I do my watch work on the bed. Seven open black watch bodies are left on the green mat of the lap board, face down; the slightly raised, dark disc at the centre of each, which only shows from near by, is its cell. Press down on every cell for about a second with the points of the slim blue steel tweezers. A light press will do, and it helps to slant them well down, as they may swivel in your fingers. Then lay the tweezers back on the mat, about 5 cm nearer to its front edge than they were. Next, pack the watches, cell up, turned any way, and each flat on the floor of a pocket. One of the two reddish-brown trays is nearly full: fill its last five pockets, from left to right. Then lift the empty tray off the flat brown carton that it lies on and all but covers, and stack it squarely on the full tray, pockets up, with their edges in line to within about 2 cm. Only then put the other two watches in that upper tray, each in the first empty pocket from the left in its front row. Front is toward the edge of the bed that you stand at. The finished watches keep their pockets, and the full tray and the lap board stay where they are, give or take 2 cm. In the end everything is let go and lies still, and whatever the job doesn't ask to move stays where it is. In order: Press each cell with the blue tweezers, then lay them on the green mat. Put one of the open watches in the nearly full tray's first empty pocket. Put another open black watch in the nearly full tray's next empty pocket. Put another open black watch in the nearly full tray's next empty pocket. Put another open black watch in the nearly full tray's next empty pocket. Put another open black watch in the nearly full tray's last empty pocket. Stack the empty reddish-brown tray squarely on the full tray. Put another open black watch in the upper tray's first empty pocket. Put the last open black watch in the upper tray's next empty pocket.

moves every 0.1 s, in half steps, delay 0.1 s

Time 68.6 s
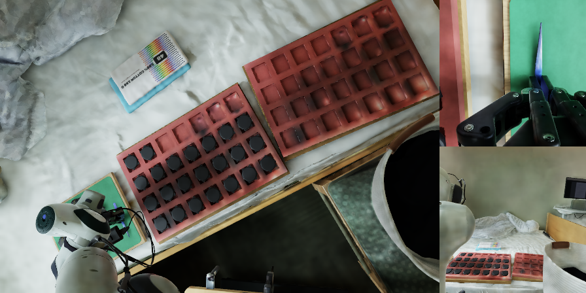C577 R356778216508599486412500452018e434637186

R497498501500500500508
R494496499
R496496500
R496496500
R497496501
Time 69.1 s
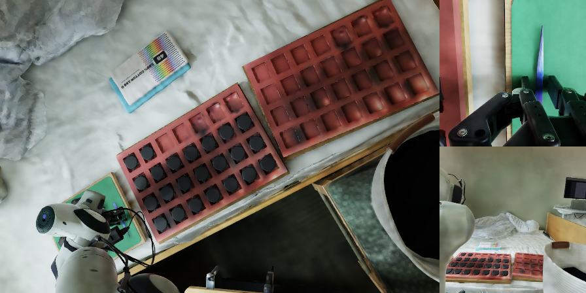C577 R356778216508599487413501452026e434638186

R496496503
hold
hold
R500484500
R501470498
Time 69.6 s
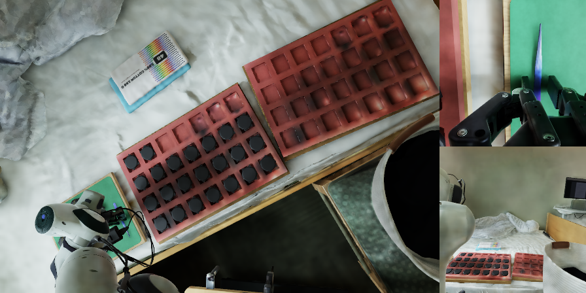C577 R355777216508599487412500452026e434637186

R495452502500498500500
R490434501502496501500
R471434507503488504500
R458444511506480506500
